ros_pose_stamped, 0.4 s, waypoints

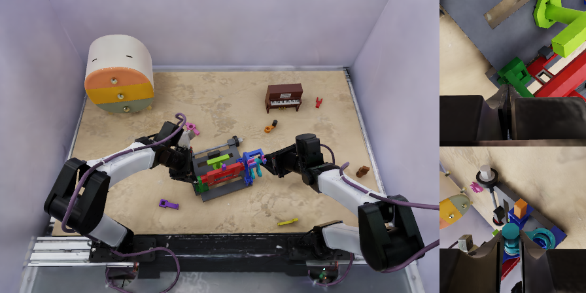R 277 -144 85, 57 46 -69, -67 -23 -71, 18. L 220 92 57, 12 -51 -85, -10 -86 50, 0. Camera -162 13 966, 49 -1 -87, -1 -100 0
right_pose: {position: {x: 0.2768, y: -0.1443, z: 0.0851}, orientation: {x: -0.775, y: 0.492, z: -0.127, w: 0.374}}
right_gripper: {position: 0.0180}
left_pose: {position: {x: 0.2204, y: 0.0919, z: 0.0565}, orientation: {x: 0.962, y: -0.034, z: 0.071, w: 0.260}}
left_gripper: {position: 0.0000}

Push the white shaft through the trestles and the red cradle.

right_pose: {position: {x: 0.2750, y: -0.1444, z: 0.0861}, orientation: {x: -0.776, y: 0.491, z: -0.120, w: 0.377}}
right_gripper: {position: 0.0000}
left_pose: {position: {x: 0.2135, y: 0.1013, z: 0.0581}, orientation: {x: 0.964, y: -0.035, z: 0.064, w: 0.255}}
